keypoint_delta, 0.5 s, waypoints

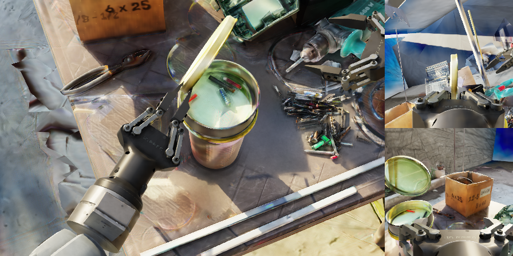R 197 726 553, -84 33 43, 46 2 89, 103. L -11 686 439, 46 -1 89, 83 36 -43, 13. Camera 966, 0 88 48, 100 0 0

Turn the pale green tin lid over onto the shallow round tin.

R511510491498504497503501504 L500504500477510511521495488
